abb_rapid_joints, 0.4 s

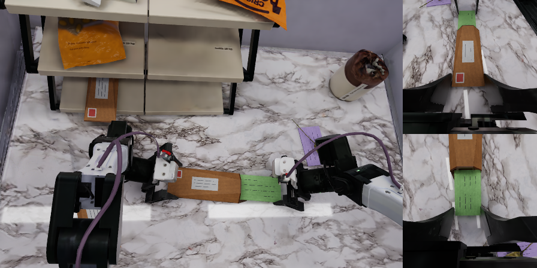R joints 17 104 56 -23 -40 -63, 309 -121 27, 5 69 -72, 100 -8 -1, 67. L joints -3 125 69 -44 71 100, 330 143 18, -11 -94 -32, -99 11 0, 80. Camera 144 210 858, 35 -15 -92, -3 -99 15
T_ROB_R: MoveAbsJ [16.5,103.7,55.9,-23.4,-40.1,-62.5], vmax, fine, tool0;
T_ROB_R: g_MoveTo 67.2;
T_ROB_L: MoveAbsJ [-2.9,124.7,69.3,-43.6,71.5,99.6], vmax, fine, tool0;
T_ROB_L: g_MoveTo 79.6;

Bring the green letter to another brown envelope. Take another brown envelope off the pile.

T_ROB_R: MoveAbsJ [18.8,104.7,56.2,-21.7,-38.8,-59.5], vmax, fine, tool0;
T_ROB_R: g_MoveTo 56.2;
T_ROB_L: MoveAbsJ [-3.2,123.7,69.4,-43.1,69.5,98.0], vmax, fine, tool0;
T_ROB_L: g_MoveTo 66.7;
